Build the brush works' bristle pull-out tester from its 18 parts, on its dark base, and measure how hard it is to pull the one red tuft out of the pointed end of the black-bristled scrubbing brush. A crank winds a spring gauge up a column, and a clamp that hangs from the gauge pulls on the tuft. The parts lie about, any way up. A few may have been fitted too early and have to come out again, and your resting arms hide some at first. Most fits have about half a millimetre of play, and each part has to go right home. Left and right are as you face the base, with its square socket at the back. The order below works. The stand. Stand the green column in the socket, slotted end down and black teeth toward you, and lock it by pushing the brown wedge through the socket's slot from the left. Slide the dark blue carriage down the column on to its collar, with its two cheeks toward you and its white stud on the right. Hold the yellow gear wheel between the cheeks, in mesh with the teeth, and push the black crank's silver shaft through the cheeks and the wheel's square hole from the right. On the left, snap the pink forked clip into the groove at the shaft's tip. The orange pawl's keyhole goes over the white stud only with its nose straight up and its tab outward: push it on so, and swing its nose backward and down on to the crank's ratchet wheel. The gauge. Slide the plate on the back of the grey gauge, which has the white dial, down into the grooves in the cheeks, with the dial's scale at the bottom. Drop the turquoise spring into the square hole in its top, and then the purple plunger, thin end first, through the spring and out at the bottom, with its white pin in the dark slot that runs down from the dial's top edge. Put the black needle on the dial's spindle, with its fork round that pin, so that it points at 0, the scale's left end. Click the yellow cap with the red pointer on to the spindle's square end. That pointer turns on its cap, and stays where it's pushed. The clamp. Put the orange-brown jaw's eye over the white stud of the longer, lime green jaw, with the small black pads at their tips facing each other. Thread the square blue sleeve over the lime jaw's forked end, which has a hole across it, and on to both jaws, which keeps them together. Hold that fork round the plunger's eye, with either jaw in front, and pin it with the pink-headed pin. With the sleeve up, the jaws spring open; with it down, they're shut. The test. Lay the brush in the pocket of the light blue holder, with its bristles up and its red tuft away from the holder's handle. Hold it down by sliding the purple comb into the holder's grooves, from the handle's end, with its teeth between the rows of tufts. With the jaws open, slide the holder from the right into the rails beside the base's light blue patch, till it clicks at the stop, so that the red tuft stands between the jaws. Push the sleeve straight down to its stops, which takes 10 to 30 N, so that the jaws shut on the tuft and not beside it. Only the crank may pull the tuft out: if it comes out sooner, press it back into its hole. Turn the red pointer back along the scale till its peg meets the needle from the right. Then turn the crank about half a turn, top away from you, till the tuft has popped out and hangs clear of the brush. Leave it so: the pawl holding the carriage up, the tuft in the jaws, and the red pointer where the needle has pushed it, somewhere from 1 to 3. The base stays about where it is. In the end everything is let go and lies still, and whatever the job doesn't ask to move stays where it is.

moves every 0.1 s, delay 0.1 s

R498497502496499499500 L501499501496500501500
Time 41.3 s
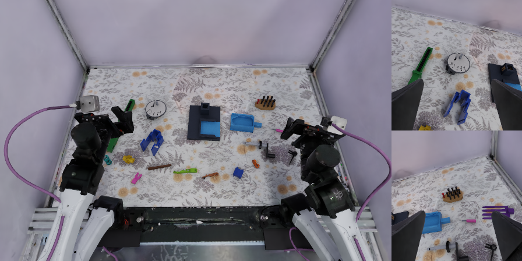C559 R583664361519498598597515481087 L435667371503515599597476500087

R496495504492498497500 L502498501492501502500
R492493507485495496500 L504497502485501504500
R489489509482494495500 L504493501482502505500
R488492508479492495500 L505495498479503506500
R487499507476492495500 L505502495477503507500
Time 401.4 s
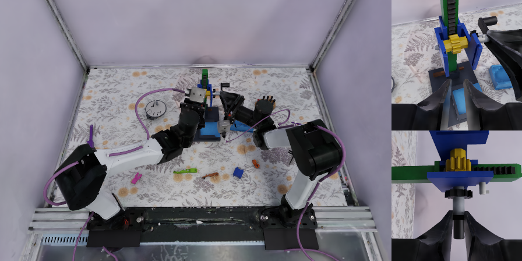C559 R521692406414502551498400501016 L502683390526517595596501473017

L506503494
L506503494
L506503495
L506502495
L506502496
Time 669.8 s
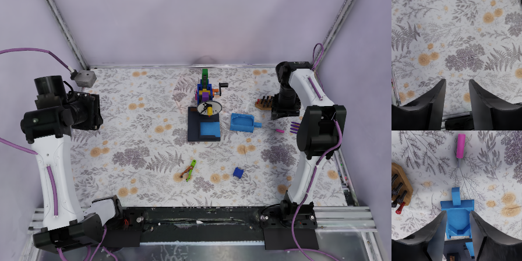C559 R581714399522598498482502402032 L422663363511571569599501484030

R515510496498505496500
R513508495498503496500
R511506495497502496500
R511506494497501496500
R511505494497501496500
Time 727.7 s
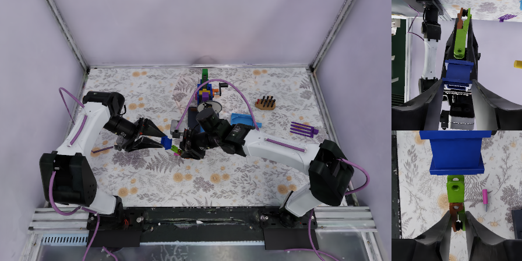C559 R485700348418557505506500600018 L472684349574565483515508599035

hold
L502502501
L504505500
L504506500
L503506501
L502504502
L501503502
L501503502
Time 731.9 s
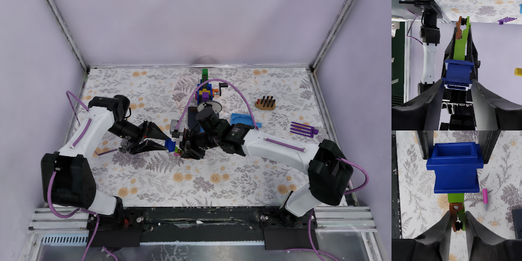C559 R485700349419558505506500600018 L475689349574565484515508599035

L505508501
L506509501498501499490
L506509501
L506509501
L507510501
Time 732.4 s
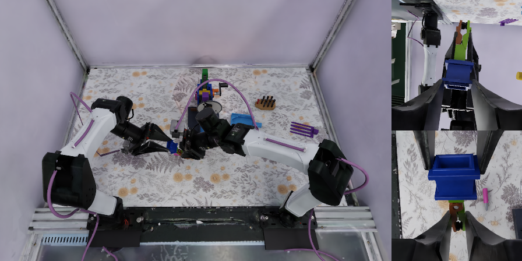C559 R486700349419558505506500600018 L476691349574565483515508599035

R499499501 L507510501497501499490
R498497502 L500500500500500500490
R496496502502499503490 L500500500
R496496501502499503490
R496496501502499503490
R496496502502499503490 L500500501500501499490
R497496502502499503490 L500501502499502498490
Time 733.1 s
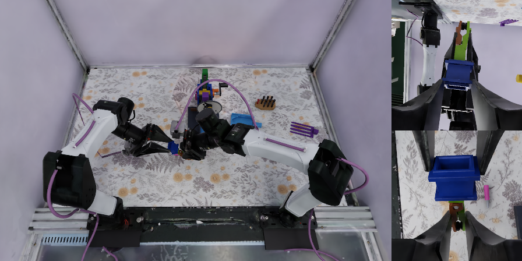C559 R486701348420559505507501600018 L477692349575564483515509599035

R498497501 L500500502499502498490
R503503497
R505506496498499497490
R504506496498500497490
R504505496498499498490
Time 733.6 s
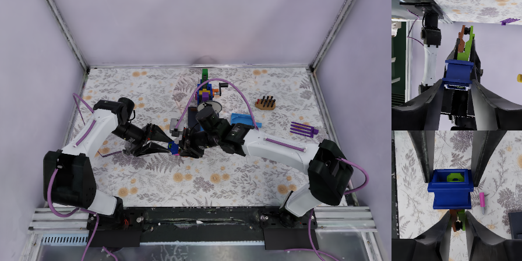C559 R484699350417556506507498600018 L477692349575564483516508598035

R504505496
R504504497
R503504497
R503504497
R503504497
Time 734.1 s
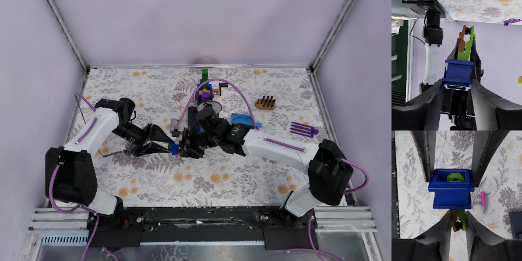C559 R485699349418556506506499600018 L478692349575563480517510598035

R503504497
R503504498
R503504498 L500499502
R503504498 L500499502
R503503498 L500499502
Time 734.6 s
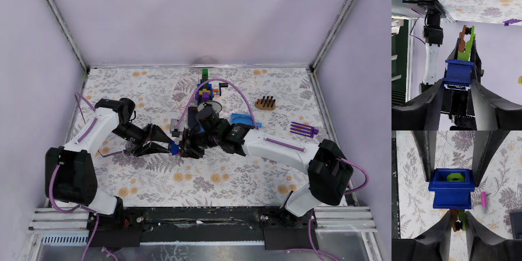C559 R485699349417556505506499600018 L478692348575563480517511598035

R503503498 L500499502
R503503498
R503503498
R502503498
hold
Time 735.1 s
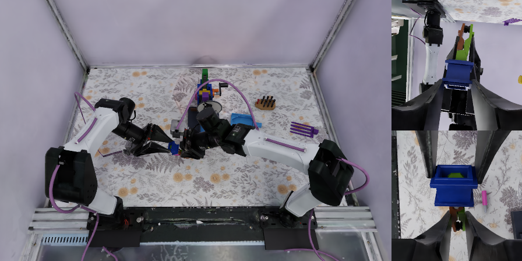C559 R486700348418557504505500600018 L477692349575563480517510598035

R498497503
R497496503
R497496504
R497496504
R497496503
R497496503
R497496503
R497496504
R497496504
R497496503
R497496503
R497496503 L502503497
R497496503 L503505496
R497496503 L503506495
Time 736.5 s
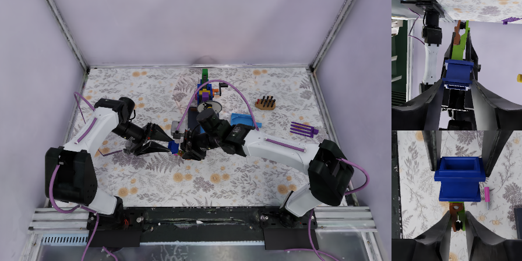C559 R486701348419558504505501600018 L477692349575563481517509598035

R497496502 L504508495
R498497502 L505509494
R499498501 L504509494
R499498501 L505510494
R498498500 L505510494
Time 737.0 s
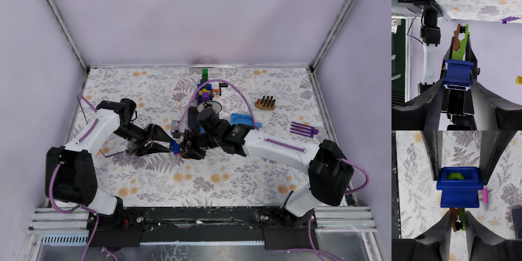C559 R486701349419558505506500600018 L479693350576562482516509598035

R498499500 L505510493
R498499500 L505511493
R499499500 L505511494
R499499500 L505510494
L503508494
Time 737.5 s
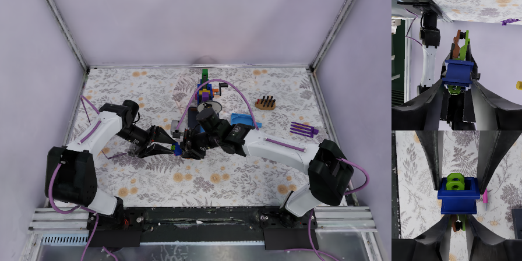C559 R486701349419558505506500600018 L480696349576562482516509598035

L502506494
L502505494
L501505494
L501505494
L501505494
